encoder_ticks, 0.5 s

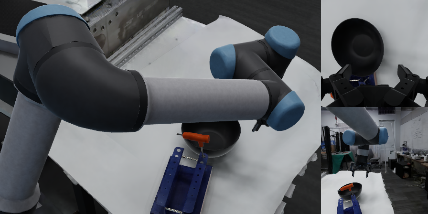R joints -202 -64 86 -104 -81 -40, 634 -71 157, -8 19 -98, 29 -93 -21, 85. Camera -60 -436 999, 50 47 -72, 68 -73 0
-250,1324,3029,861,1123,1592,85

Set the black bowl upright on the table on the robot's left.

-243,1416,2926,898,1127,1493,85
